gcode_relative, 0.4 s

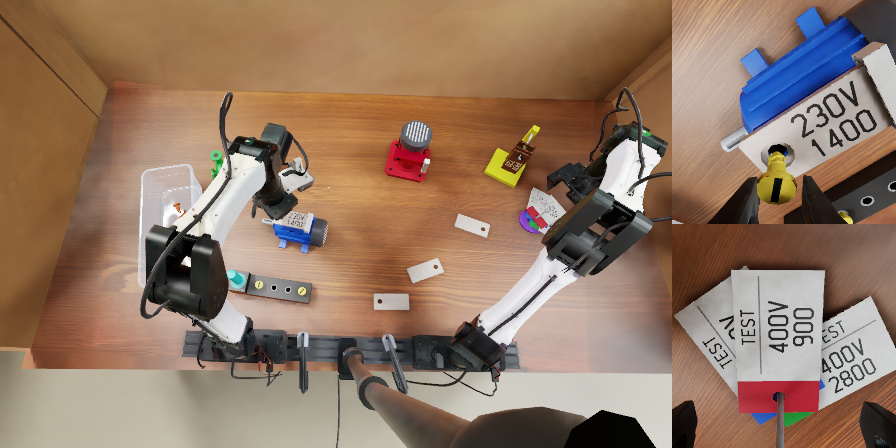R 367 -521 90, -1 2 -100, -85 -53 0, 79. L 299 180 133, 1 -1 -100, -70 -72 0, 19. Camera -37 23 930, 36 2 -93, 4 -100 -1

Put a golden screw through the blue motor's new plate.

T1 G91 G1 X0.0 Y0.0 Z0.0 A0.0 B0.0 C0.0 S79.8
T2 G91 G1 X-0.1 Y0.3 Z-4.5 A0.0 B0.0 C0.0 S13.9
